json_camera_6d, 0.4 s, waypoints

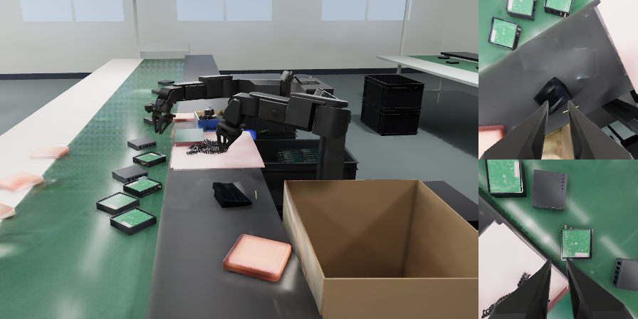R -361 -128 1910, -25 97 6, -78 -24 57, 24. L -53 -44 1471, -32 83 45, 41 -31 86, 31. Camera 650, 0 -94 -34
{"right": {"position": [-0.361, -0.128, 1.910], "rotation": [-0.569, -0.096, -0.817, -0.782, -0.242, 0.574], "gripper": 0.024}, "left": {"position": [-0.053, -0.044, 1.471], "rotation": [-0.857, -0.456, 0.240, 0.406, -0.309, 0.860], "gripper": 0.031}}

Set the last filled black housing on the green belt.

{"right": {"position": [-0.359, -0.128, 1.910], "rotation": [-0.572, -0.103, -0.814, -0.784, -0.224, 0.580], "gripper": 0.025}, "left": {"position": [-0.053, -0.044, 1.471], "rotation": [-0.857, -0.456, 0.240, 0.406, -0.309, 0.860], "gripper": 0.032}}
